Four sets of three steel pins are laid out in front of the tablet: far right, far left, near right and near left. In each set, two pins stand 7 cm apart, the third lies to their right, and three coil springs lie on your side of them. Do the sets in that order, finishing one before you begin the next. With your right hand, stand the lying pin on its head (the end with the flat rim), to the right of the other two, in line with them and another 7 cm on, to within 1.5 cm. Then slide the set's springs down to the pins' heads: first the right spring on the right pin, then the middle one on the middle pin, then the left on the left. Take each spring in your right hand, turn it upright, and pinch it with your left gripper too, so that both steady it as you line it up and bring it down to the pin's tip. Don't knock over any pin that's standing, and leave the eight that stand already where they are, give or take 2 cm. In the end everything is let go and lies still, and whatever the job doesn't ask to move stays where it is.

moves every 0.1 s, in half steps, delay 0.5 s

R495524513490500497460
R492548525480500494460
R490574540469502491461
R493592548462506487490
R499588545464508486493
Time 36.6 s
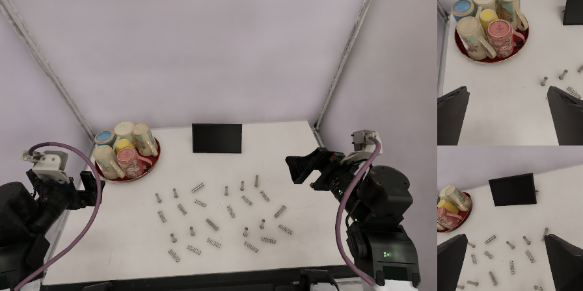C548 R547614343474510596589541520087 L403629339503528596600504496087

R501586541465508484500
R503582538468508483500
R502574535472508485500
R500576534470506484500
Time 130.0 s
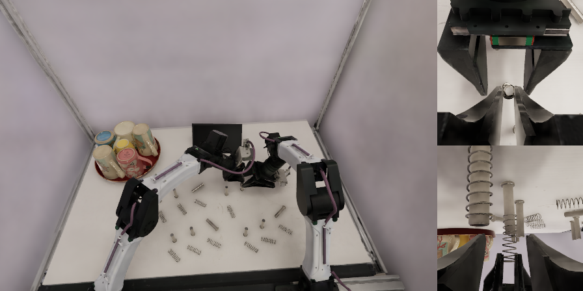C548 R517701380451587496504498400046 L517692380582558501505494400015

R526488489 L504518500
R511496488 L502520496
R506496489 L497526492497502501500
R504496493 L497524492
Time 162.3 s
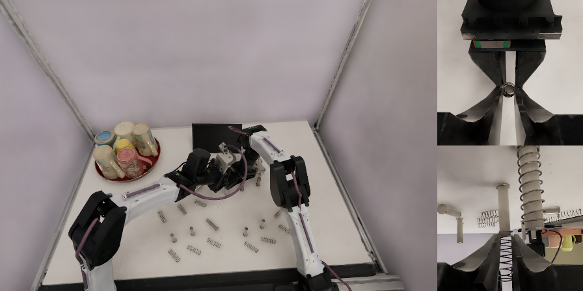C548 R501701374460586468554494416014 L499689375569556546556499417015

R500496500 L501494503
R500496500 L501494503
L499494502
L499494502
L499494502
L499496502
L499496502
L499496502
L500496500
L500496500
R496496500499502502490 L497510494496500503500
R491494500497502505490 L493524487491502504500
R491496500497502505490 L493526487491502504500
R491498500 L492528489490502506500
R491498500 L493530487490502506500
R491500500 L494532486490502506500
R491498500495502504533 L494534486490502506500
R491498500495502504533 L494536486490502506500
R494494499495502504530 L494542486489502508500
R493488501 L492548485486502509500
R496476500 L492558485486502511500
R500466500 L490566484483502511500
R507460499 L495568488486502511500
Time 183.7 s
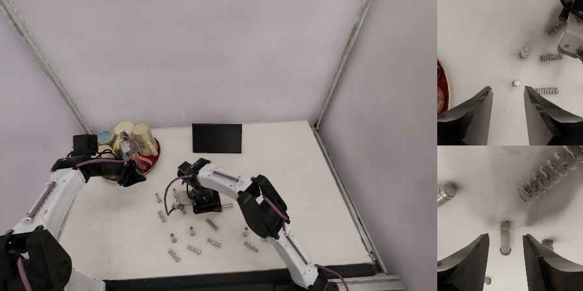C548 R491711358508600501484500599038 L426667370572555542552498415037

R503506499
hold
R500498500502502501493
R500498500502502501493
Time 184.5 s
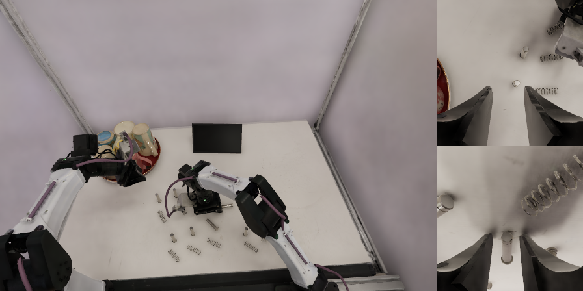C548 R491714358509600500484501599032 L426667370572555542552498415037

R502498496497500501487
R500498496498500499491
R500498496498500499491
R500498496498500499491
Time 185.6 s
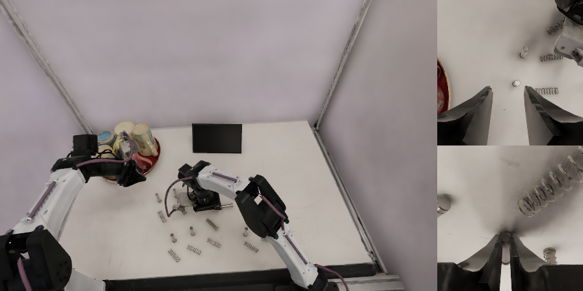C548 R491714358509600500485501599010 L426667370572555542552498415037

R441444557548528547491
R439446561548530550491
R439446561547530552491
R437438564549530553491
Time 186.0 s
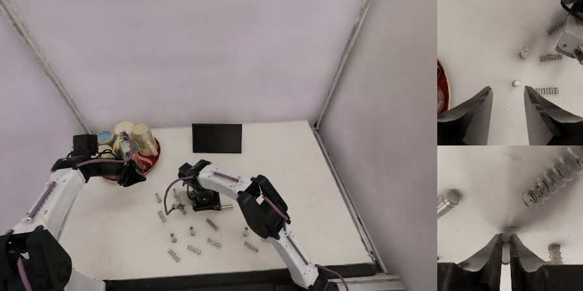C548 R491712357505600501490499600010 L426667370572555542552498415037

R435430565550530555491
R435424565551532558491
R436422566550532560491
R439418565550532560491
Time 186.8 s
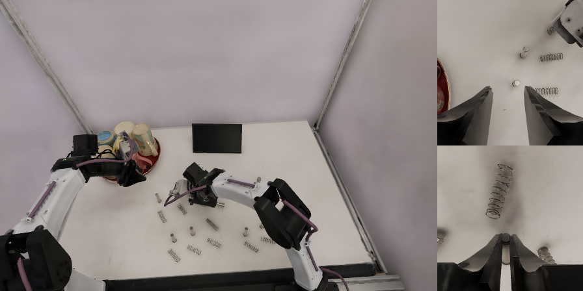C548 R482709362476593529520475595010 L426667370572555542552498415037

R447398554545532566491
R450392553544532568491
R455388551545532570491
R459384549544532572491
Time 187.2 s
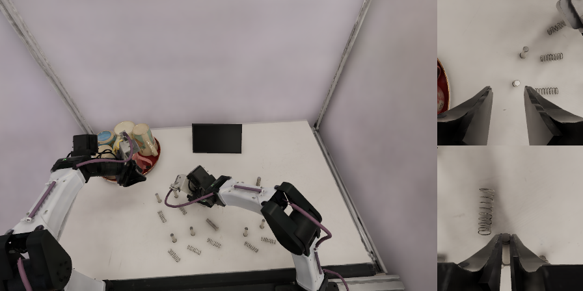C548 R478707366463582544537469588010 L426667370572555542552498415037

R462380548543532574491
R463378546543532574491
R466376543542530576491
R471380543543530578491
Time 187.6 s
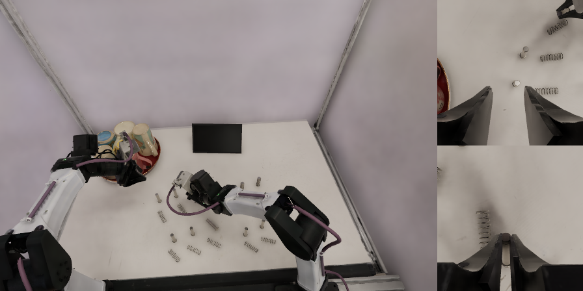C548 R474704368454568556553470580010 L426667370572555542552498415037

R473384543542530580491
R472406546541528578491
R469432547537526571491
R477446540530522556491
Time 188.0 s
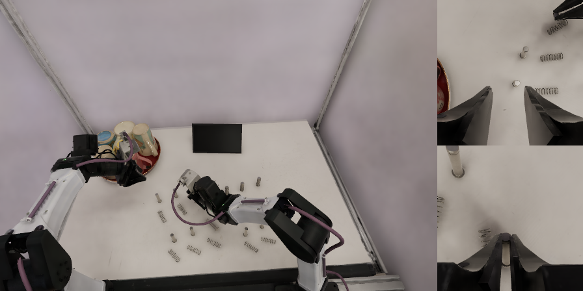C548 R471702369447552567567477571010 L426667370572555542552498415037

R484450535524518544491
R488440532524516537491
R490450528520514531491
R492458528518514525491
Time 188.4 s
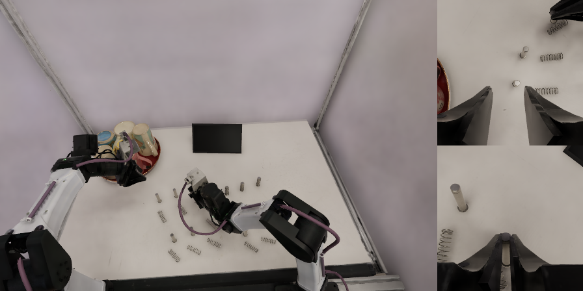C548 R468697371443530576577488563010 L426667370572555542552498415037

R492458528517512524491
R492464525516512522491
R492470525515512519491
R492474525513512518491
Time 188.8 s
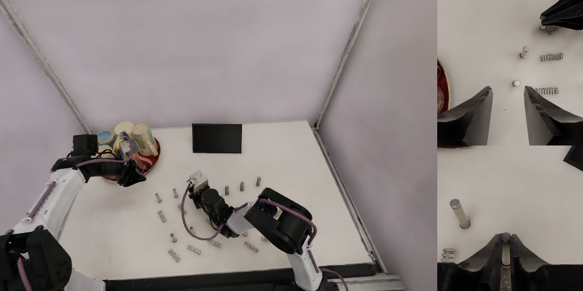C548 R465700374443519580581495559010 L426667370572555542552498415037

R494474524511512514491
R498474521510510512491
R500474518508510511491
R500474518509510509491
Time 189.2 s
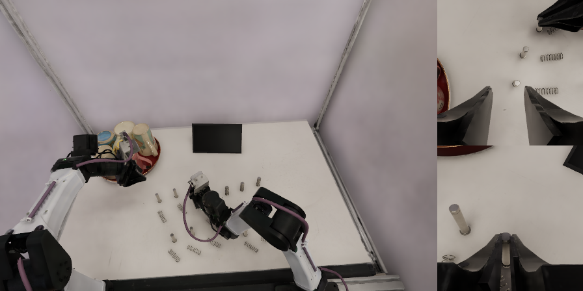C548 R464700375443515581581498558010 L426667370572555542552498415037

R500474518509510509491
R500474518509510509491
R501474516507510508491
R501476512507508508491
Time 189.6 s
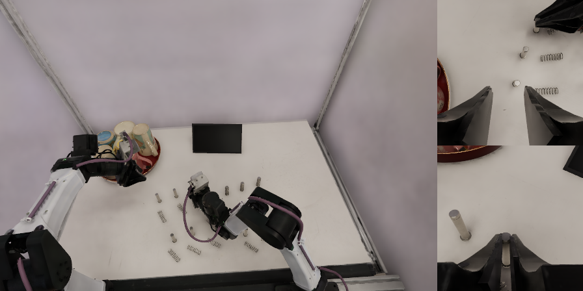C548 R463700376443511581582499558010 L426667370572555542552498415037

R500476509505504507491
R497476505505502507491
R494478503505500507491
R495480502503500506491
R496486500
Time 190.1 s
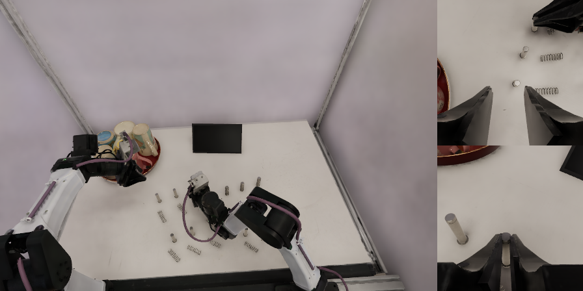C548 R463700377445510583583499555010 L426667370572555542552498415037

R498492499
R499496497
R499496497
R499496497
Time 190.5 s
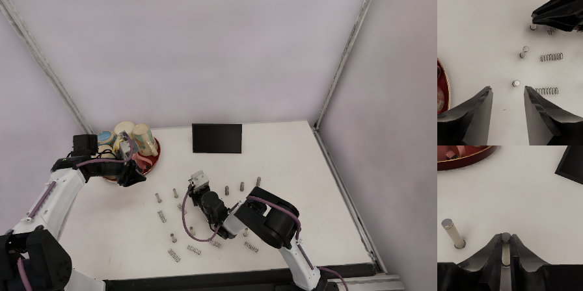C548 R464698378447508584584499554010 L426667370572555542552498415037

R498496499
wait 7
R500498500504498502491
R502498501509498505491
R502502501512498506491
R502508501514500507491
R504530500510500503491
R505548498
R507546499503500495491
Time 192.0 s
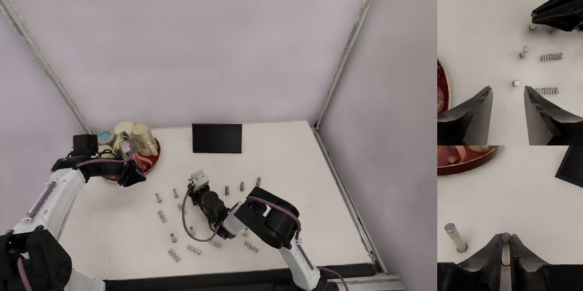C548 R463697378447506584584501554010 L426667370572555542552498415037

R507538499501500494491
R507530499501500494491
R505528498502500492491
R505530498502500492491
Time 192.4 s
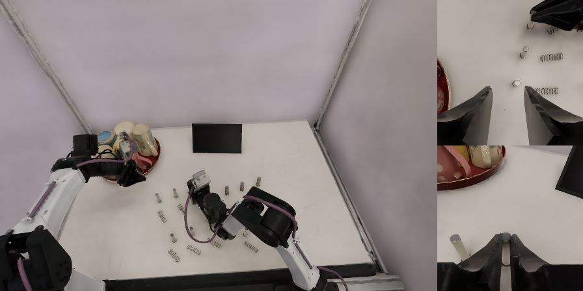C548 R462695378446498584584503554010 L426667370572555542552498415037

R507532499500500491491
R507532499500500491491
R507530499498500490491
R505518496499500493527
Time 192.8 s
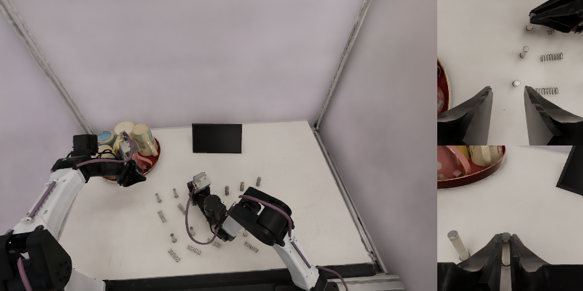C548 R462696378446497584584504554010 L426667370572555542552498415037

R504504497499500497527
R504498497498500499524
R504498497
R504484497
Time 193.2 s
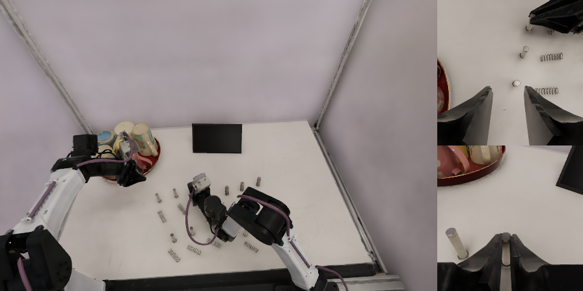C548 R462697378446496584584503554010 L426667370572555542552498415037

R504470497
R504454497
R504438497
R504446497
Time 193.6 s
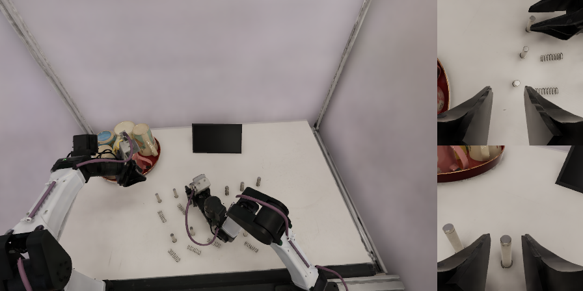C548 R463699378446497584584501554036 L426667370572555542552498415037

R505468496
R505492496496500495500
R505506496495500493500
R506504497495500493500
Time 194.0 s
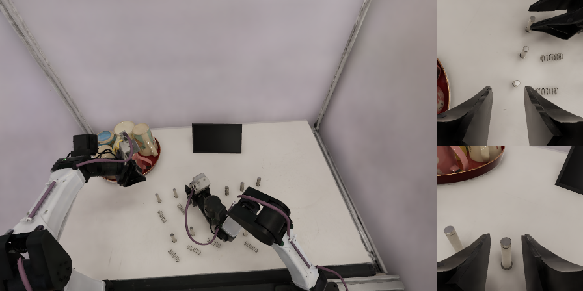C548 R463696379446497584584501554036 L426667370572555542552498415037

R506502497494500495500
R506500497496500495500
R504494497
R501492498
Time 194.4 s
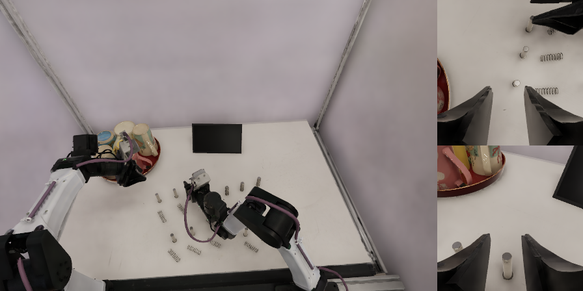C548 R462690379446495584584502554036 L426667370572555542552498415037

hold
hold
hold
hold
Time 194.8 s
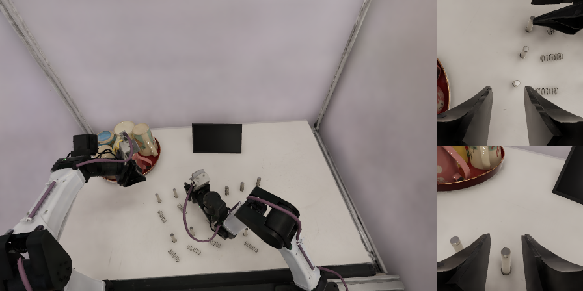C548 R463692378446498584584500554036 L426667370572555542552498415037

hold
hold
R502494492492490494500
R507488483485482485500
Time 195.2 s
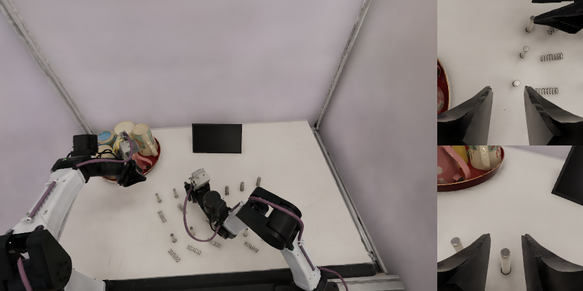C548 R463691378446499584584500554036 L426667370572555542552498415037

R508498475476472476500
R513508475472468472500
R516540474467466465500
R517574468461464457500
R515586463460462455500
R512576464463462458500
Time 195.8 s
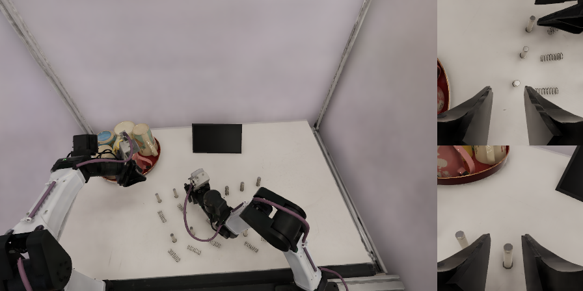C548 R463690376442503582582499558036 L426667370572555542552498415037

R507546474473470470500
R503526481479474476500
R501516485483478480500
R501514489486478484500
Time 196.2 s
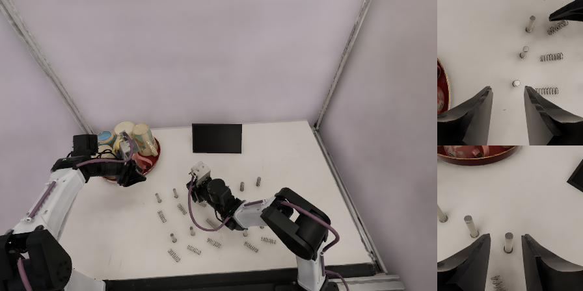C548 R466690373433521571572498569036 L426667370572555542552498415037

R504512493488482485500
R503506499492486489500
R502504501494488490500
R500502500494486490500
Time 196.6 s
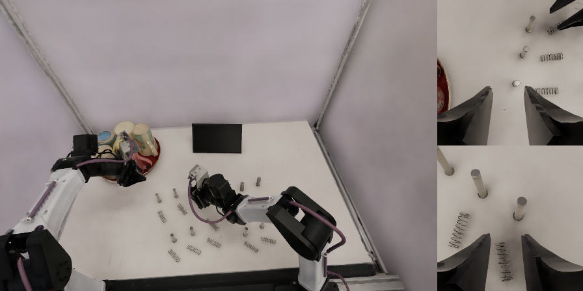C548 R468699368429542556561499579036 L426667370572555542552498415037

R502504501492486489500
R500502504495488493500
R501502507496492495500
R500502509
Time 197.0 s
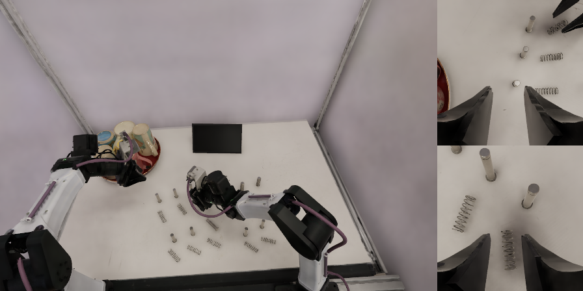C548 R469702365428551547555501583036 L426667370572555542552498415037

R497498510
R495496513
R494494515
R495496513
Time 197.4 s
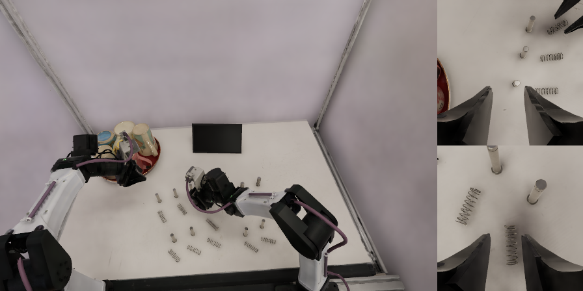C548 R469703364428555541551502586036 L426667370572555542552498415037

R498504508
R502512501
R501516498
R501514498
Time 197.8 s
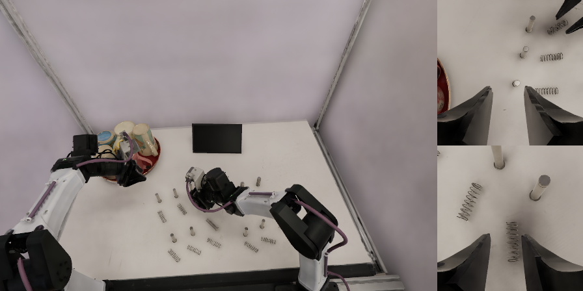C548 R469703363428557539549502587036 L426667370572555542552498415037

R500510500
hold
hold
hold
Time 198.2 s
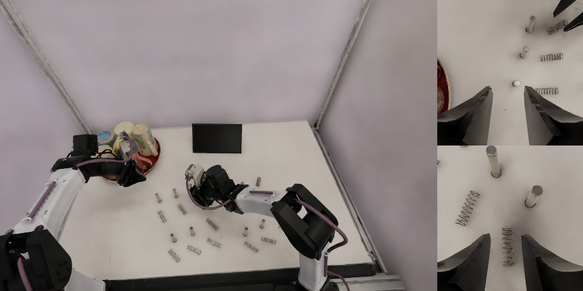C548 R469701365427555540549502587036 L426667370572555542552498415037

hold
hold
R501512503
R501524503502498501500
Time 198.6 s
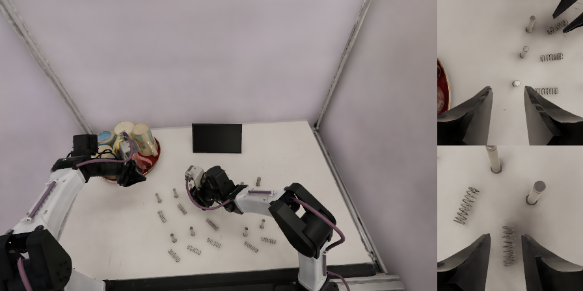C548 R469703365428557539548502587036 L426667370572555542552498415037

R501536503
R500542504502496501500
R501538503504496502500
R503534499504494502500
R504526497
R503520495
R503516495504498502494
R505516494502498501494
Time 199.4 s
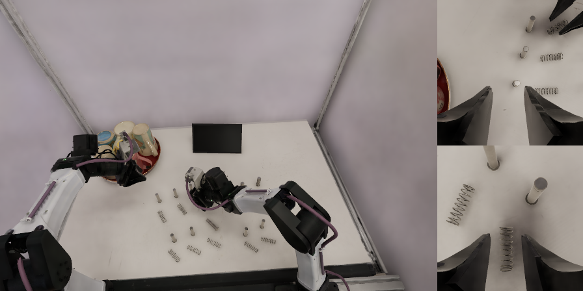C548 R469708365428558538548502588036 L426667370572555542552498415037

R506516492502500501491
R506516492500500500495
R506514492500500500491
R506512492500500500494
